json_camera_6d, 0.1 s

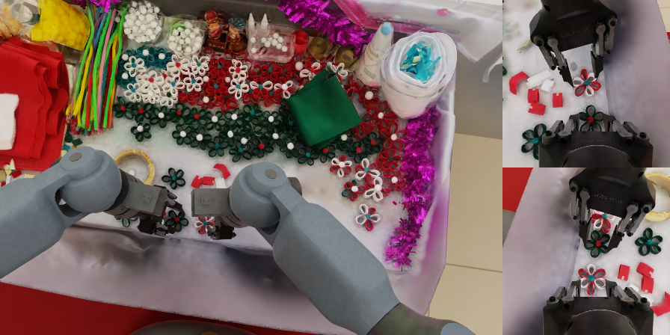R -86 113 1019, -34 24 91, -6 -97 24, 37. L -150 110 1019, 33 31 89, -26 94 -23, 37. Camera 1029, 0 -24 -97
{"right": {"position": [-0.086, 0.113, 1.019], "rotation": [-0.938, -0.029, -0.345, -0.058, -0.969, 0.240], "gripper": 0.037}, "left": {"position": [-0.150, 0.110, 1.019], "rotation": [0.908, 0.153, -0.391, -0.257, 0.939, -0.228], "gripper": 0.037}}

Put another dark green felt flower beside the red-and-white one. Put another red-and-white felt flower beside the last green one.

{"right": {"position": [-0.087, 0.115, 1.020], "rotation": [-0.938, -0.029, -0.345, -0.058, -0.969, 0.239], "gripper": 0.049}, "left": {"position": [-0.148, 0.110, 1.019], "rotation": [0.908, 0.148, -0.391, -0.251, 0.941, -0.227], "gripper": 0.049}}
